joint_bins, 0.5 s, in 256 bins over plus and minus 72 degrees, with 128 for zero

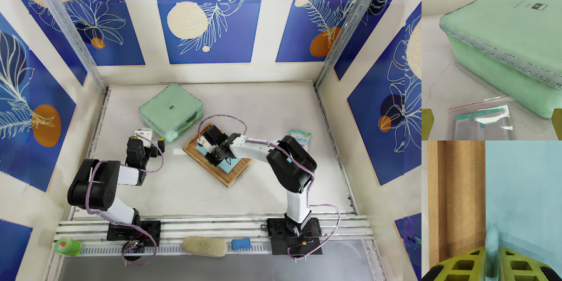R joints 46 110 68 -25 -1 -2, 299 2 34, 25 30 -92, 74 -67 -1, 8. L joints -6 91 19 48 -3 4, 378 277 79, 91 -4 -41, -8 -99 -9, 93. Camera -152 -2 965, 50 1 -86, -2 -100 -2

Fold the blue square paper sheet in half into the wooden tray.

128 128 128 128 128 128 0 128 128 128 128 128 128 255
